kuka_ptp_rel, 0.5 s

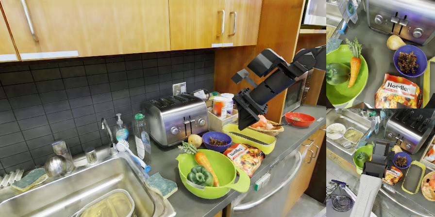R joints 19 85 78 -42 0 0, 355 121 211, 62 21 -76, 32 -95 0, 58. Camera 79 613 469, 80 -49 -34, -54 -84 -7

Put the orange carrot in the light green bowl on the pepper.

END
